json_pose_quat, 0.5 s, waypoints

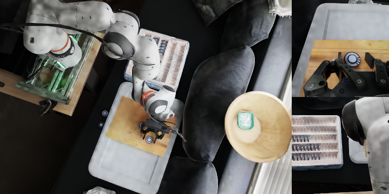R 551 -260 -165, -3 -76 -65, -100 -1 6, 60. Camera 553 -318 1200, -7 20 -98, 94 34 0
{"arm": {"position": [0.551, -0.260, -0.165], "rotation": [0.312, 0.656, -0.629, 0.277], "gripper": 0.060}}

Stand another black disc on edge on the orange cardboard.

{"arm": {"position": [0.554, -0.261, -0.173], "rotation": [0.314, 0.649, -0.631, 0.287], "gripper": 0.056}}
